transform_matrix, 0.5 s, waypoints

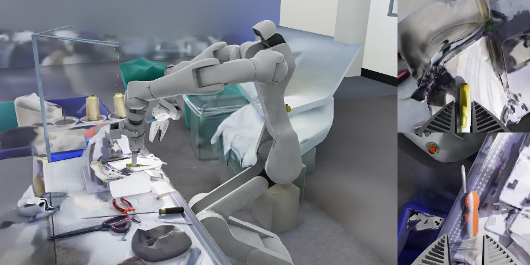R 281 -313 119, 30 -8 -95, 75 64 18, 46. L 383 43 159, 7 -45 -89, -3 -89 45, 20. Base. Camera 340 1676 871, -13 -93 -34, -99 14 0
right matrix: -0.589 0.750 0.301 0.281 0.767 0.636 -0.083 -0.313 -0.254 0.182 -0.950 0.119; gripper: 0.046
left matrix: 0.997 -0.028 0.067 0.383 0.005 -0.891 -0.453 0.043 0.073 0.452 -0.889 0.159; gripper: 0.020
base: 0.000 0.000 0.000

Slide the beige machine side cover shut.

right matrix: -0.589 0.750 0.302 0.281 0.767 0.636 -0.084 -0.313 -0.255 0.182 -0.950 0.119
left matrix: 0.995 -0.078 0.054 0.381 -0.035 -0.833 -0.552 0.105 0.088 0.547 -0.832 0.142
